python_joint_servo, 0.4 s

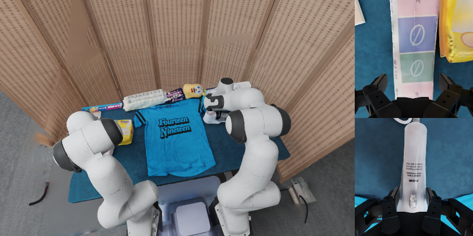R joints -1 19 0 -122 0 142 57, 574 -264 106, 1 0 -100, -97 23 -1, 44. L joints 25 15 5 -138 -2 152 -5, 429 502 67, 0 0 -100, -13 -99 0, 85. Camera -163 42 1186, 56 -2 -83, -7 -100 -2
right.servo_j([-0.022, 0.337, 0.000, -2.138, 0.004, 2.478, 0.987])
right.gripper.move(0.044)
left.servo_j([0.440, 0.260, 0.085, -2.406, -0.044, 2.661, -0.093])
left.gripper.move(0.085)

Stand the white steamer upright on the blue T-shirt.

right.servo_j([0.057, 0.202, 0.028, -2.286, -0.011, 2.485, 1.114])
right.gripper.move(0.004)
left.servo_j([0.439, 0.282, 0.083, -2.405, -0.047, 2.683, -0.094])
